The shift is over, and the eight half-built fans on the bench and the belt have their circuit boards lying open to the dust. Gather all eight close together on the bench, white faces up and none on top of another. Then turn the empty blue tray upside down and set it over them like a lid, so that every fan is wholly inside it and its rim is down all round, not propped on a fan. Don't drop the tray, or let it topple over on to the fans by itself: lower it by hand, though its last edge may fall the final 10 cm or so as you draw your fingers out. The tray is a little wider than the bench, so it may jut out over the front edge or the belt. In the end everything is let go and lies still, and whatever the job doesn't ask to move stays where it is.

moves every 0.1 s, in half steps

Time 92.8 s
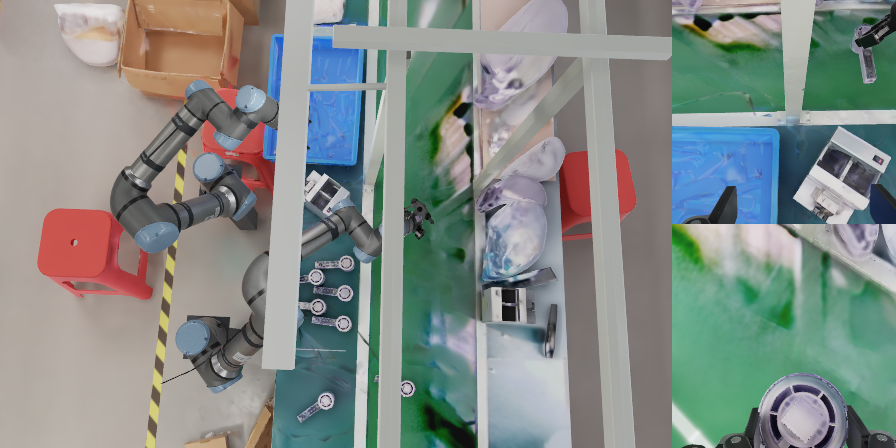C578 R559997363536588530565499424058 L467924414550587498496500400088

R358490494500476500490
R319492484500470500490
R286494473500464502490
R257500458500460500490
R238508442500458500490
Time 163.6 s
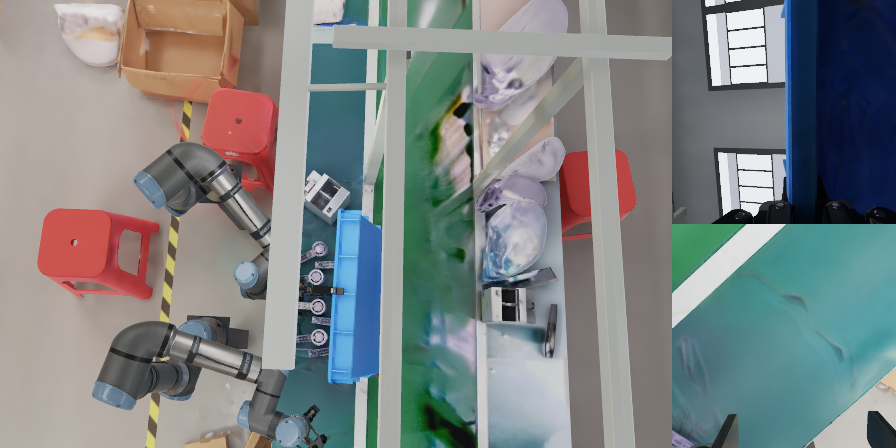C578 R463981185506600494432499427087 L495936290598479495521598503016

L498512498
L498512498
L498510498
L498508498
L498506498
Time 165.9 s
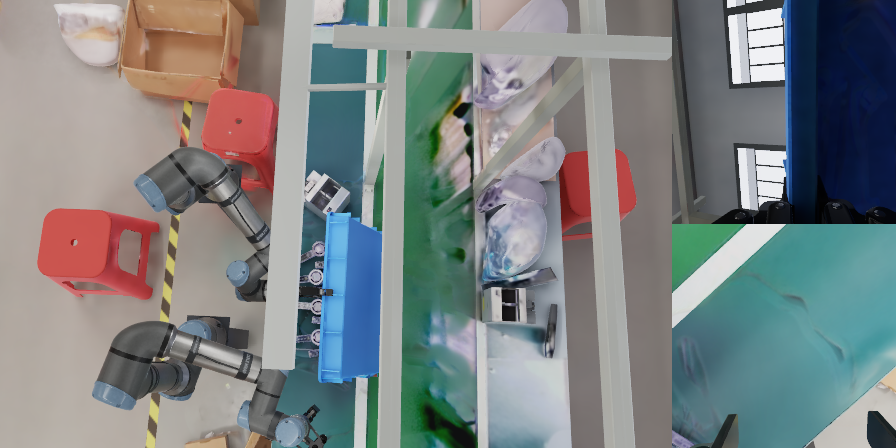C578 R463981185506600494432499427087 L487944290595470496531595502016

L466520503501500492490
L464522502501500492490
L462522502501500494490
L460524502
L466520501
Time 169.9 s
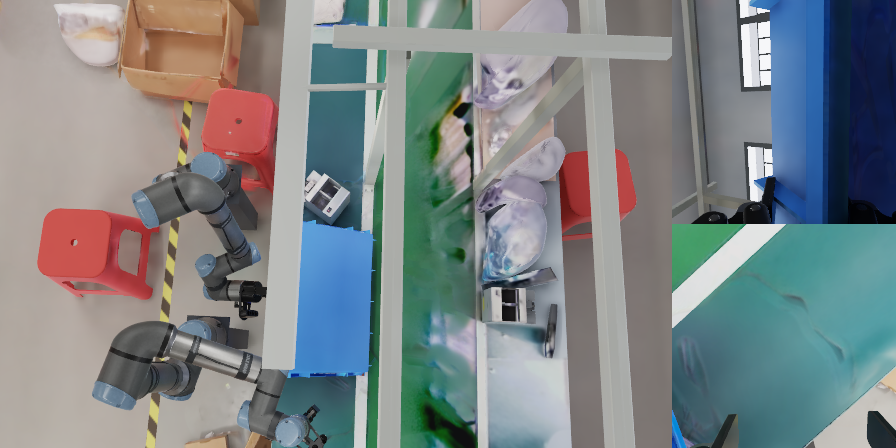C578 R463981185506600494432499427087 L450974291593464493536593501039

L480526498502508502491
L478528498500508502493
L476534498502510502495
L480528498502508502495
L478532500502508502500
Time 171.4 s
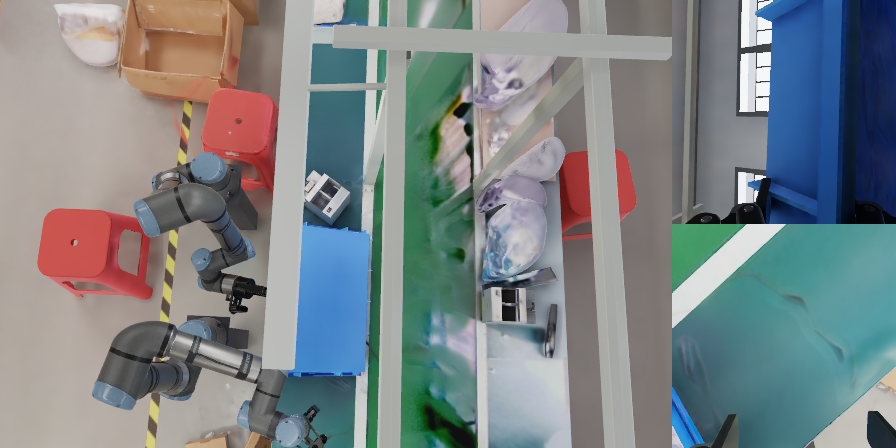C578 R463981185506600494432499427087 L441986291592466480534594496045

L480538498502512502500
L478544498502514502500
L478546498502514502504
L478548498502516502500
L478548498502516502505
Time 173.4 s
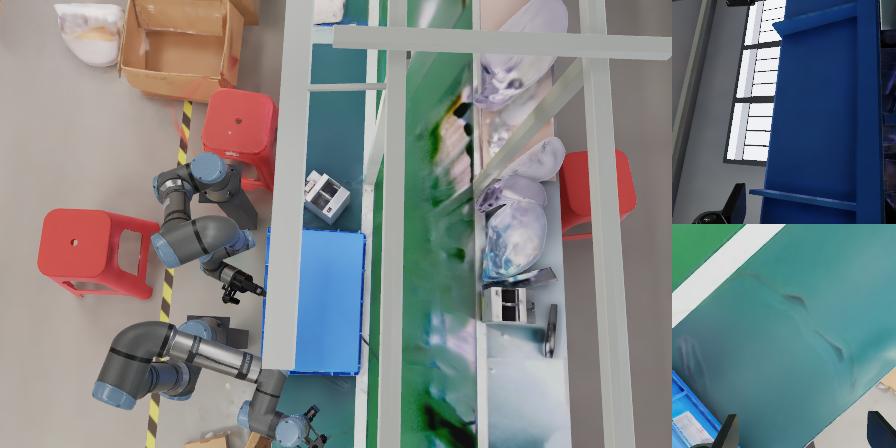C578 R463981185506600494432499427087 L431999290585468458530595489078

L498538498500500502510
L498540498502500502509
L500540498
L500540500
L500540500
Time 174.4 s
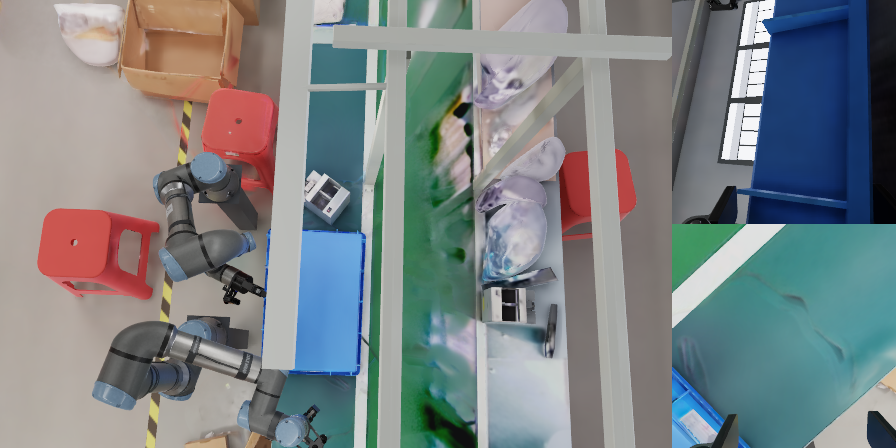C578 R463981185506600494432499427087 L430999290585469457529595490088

L469532509
L473526507
L471522509
L469520511
L465520513
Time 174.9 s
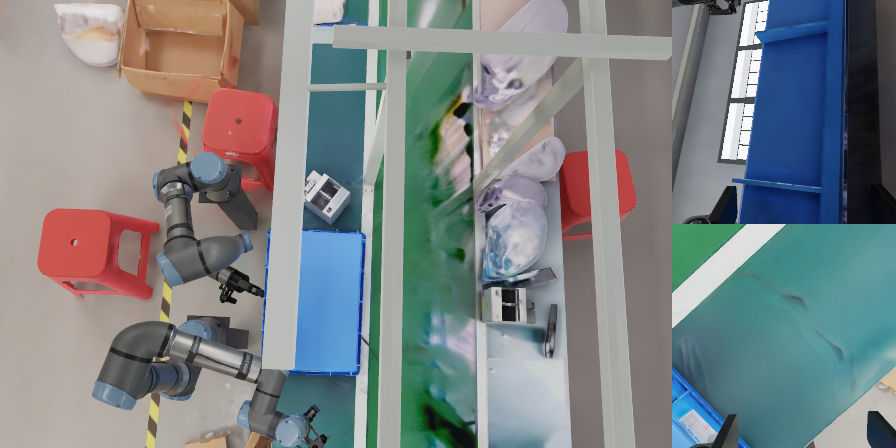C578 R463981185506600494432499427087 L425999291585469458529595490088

L460520514
L463518512
L460514514
L460512514
L458510516
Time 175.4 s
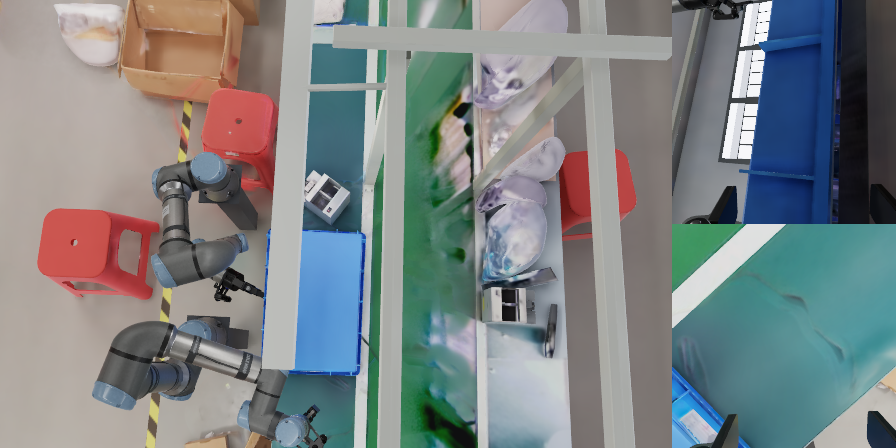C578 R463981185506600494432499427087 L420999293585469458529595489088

L460508514
L460492516
L458476516
L462442514
L465410513
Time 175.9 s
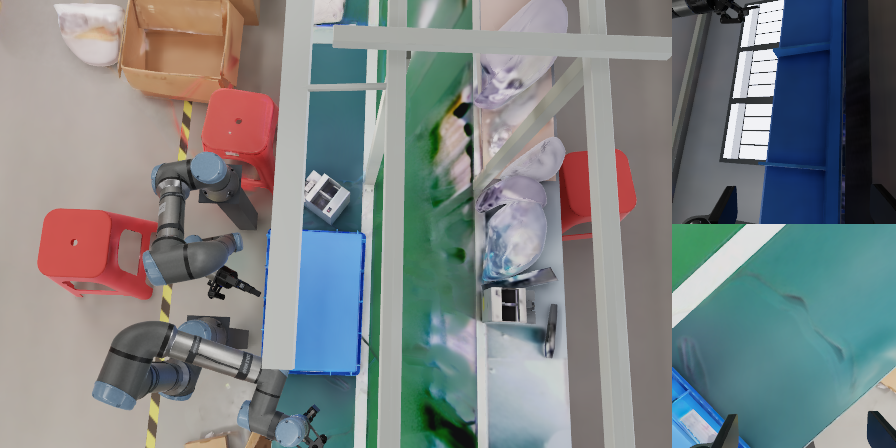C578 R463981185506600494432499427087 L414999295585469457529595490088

L475420508
L483440506
L492464503
L496482502
L498492502
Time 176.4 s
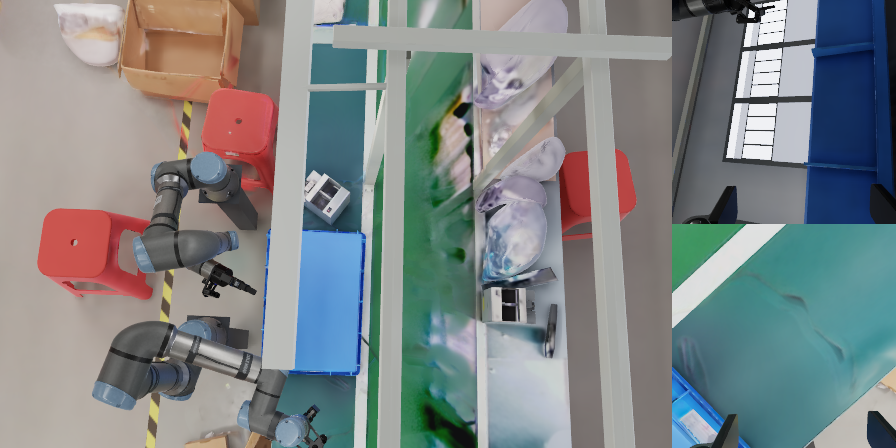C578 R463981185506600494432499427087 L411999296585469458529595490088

hold
hold
hold
hold
hold
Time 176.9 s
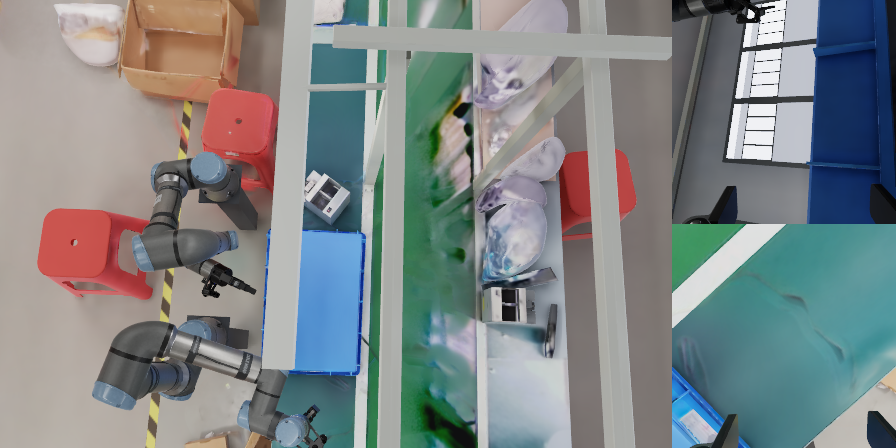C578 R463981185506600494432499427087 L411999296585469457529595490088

hold
hold
hold
hold
hold
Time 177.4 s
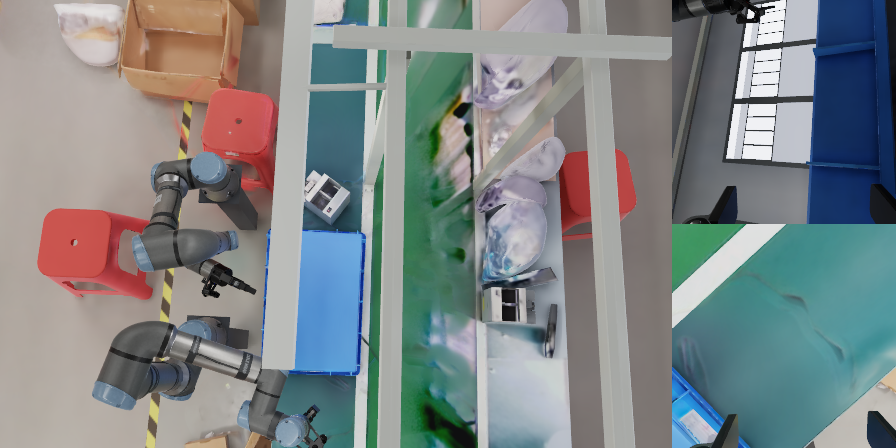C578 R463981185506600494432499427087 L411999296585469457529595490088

hold
hold
hold
hold
hold
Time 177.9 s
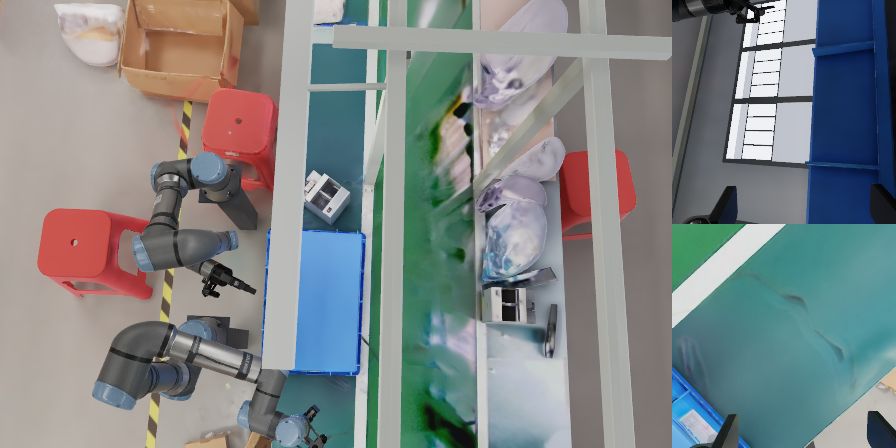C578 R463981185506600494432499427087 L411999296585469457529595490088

done
